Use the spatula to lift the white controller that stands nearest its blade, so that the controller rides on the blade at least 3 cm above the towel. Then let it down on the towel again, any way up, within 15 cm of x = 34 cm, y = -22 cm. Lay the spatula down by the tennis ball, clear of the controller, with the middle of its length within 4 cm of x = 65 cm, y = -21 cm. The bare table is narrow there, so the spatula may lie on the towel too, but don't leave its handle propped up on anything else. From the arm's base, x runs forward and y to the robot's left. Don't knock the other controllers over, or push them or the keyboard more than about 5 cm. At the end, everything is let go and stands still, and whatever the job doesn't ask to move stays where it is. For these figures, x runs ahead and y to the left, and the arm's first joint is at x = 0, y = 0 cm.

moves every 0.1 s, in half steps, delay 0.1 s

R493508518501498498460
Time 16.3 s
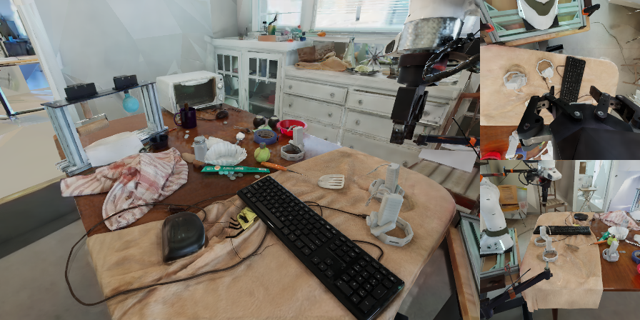C530 R580557359490597477430476432084e675465300

R486516532503496497460
R474528559505494497460
R466534581507490495460
R465536588505490494466
R463538597505488494476
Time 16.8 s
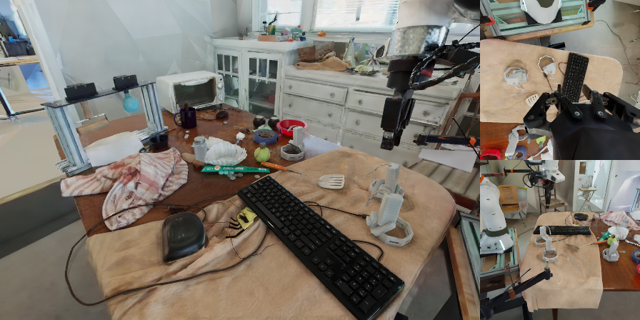C530 R577561365491597479432479430045e669462305

R461540600506488492485
R460540604506488492494
R460540604506488492500
R458540606508486494500
R458540606508486494500
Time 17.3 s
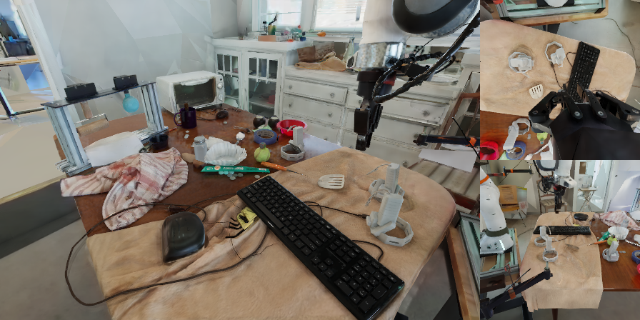C530 R571568381496598482435483426030e653458317

R458540606509486492500
R460540604509488492500
R458542606509488492500
R458542606508488494500
R460542607508486494500
